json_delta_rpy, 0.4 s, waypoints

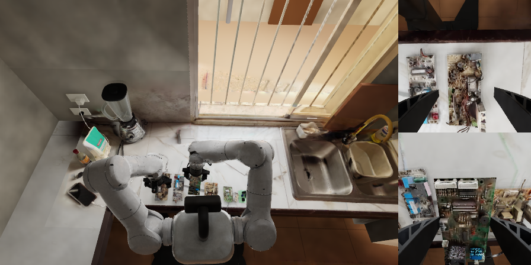R 303 24 88, -17 4 -99, -13 -99 -2, 65. L 270 225 89, -6 1 -100, 5 100 0, 89. Camera -120 23 1229, 55 -2 -83, -3 -100 1

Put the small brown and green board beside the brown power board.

{"right": {"position": {"x": -15.6, "y": 8.8, "z": -60.9}, "rotation": {"roll": -0.1, "pitch": -0.1, "yaw": 4.4}, "grip": 0.38}, "left": {"position": {"x": 0.1, "y": 0.1, "z": -0.1}, "grip": 1.00}}
